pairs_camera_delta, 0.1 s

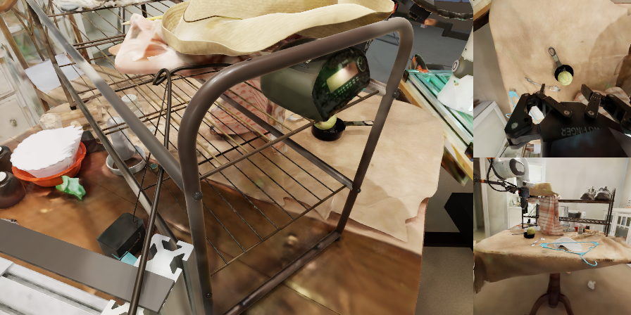R 283 -215 730, -6 74 67, -48 56 -67, 84. Camera 496, 0 -77 -64

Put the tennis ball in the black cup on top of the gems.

position x=-3 y=+0 z=+1 rotation rx=+0.3 ry=+0.2 rz=+0.0 grip=+1
